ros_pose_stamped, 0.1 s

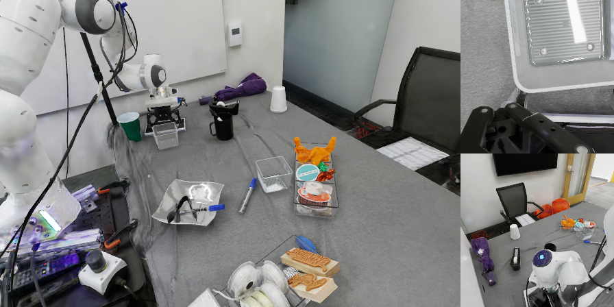R 426 402 19, -8 -18 -98, -96 27 3, 84. Camera 252 -727 635, 33 75 -57, 89 -44 -7
pose: {position: {x: 0.4255, y: 0.4017, z: 0.0193}, orientation: {x: 0.601, y: -0.793, z: 0.048, w: 0.090}}
gripper: {position: 0.0842}

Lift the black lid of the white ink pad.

pose: {position: {x: 0.4285, y: 0.4055, z: 0.0084}, orientation: {x: 0.594, y: -0.799, z: 0.057, w: 0.079}}
